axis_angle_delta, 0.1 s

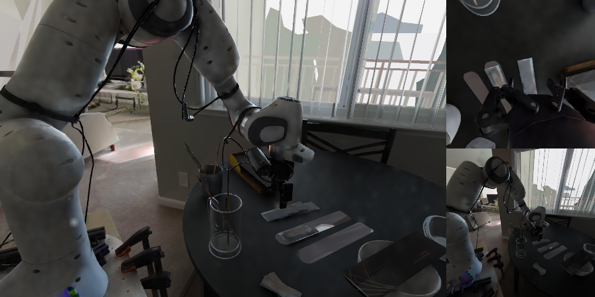R 613 -2 64, 2 2 -100, 43 90 3, 89. Camera 52 -504 562, 51 76 -39, 83 -56 1

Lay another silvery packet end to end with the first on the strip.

position: -2.7 0.4 -1.6; rotation: -0.15 0.11 0.98 8.1
